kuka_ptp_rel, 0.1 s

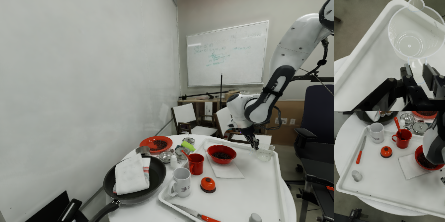R joints -29 28 0 -126 -36 136 -32, 389 -300 92, -36 -26 -90, -55 83 -2, 24. Camera 406 559 528, 55 -80 -25, -83 -55 -7

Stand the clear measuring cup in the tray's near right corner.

PTP_REL {A1 0.17, A2 0.02, A3 -0.15, A4 0.01, A5 0.09, A6 0.02, A7 -0.04}
GRIP(0.0)
